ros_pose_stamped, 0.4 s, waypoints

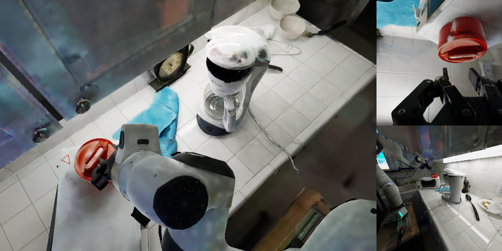R 567 231 339, 70 8 -71, -12 99 -1, 40. Camera 276 236 907, 34 -31 -89, -68 -73 -1
pose: {position: {x: 0.5671, y: 0.2306, z: 0.3394}, orientation: {x: -0.059, y: 0.922, z: 0.020, w: 0.381}}
gripper: {position: 0.0404}

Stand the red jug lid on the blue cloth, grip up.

pose: {position: {x: 0.5652, y: 0.2492, z: 0.3411}, orientation: {x: -0.073, y: 0.911, z: 0.033, w: 0.404}}
gripper: {position: 0.0397}
